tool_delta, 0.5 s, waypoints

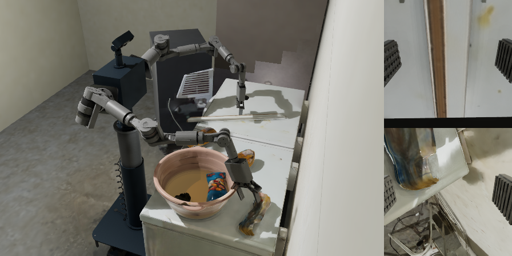R 251 1089 1045, 37 89 -26, 65 -45 -62, 79. L 318 1210 1970, 1 100 0, 6 0 -100, 79. Camera 1269, 0 56 83, 100 0 0

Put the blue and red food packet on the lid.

R501500488500500500502 L500500500500500500502
